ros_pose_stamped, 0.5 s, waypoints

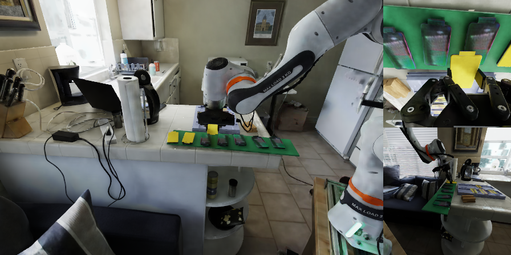R 582 -2 61, 20 -37 -91, 88 47 0, 48. Camera 225 698 460, 50 -74 -45, -83 -56 1
pose: {position: {x: 0.5818, y: -0.0022, z: 0.0606}, orientation: {x: 0.501, y: 0.838, z: -0.110, w: 0.186}}
gripper: {position: 0.0480}

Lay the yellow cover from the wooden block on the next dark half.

pose: {position: {x: 0.5867, y: 0.0337, z: 0.0546}, orientation: {x: 0.506, y: 0.838, z: -0.103, w: 0.173}}
gripper: {position: 0.0081}
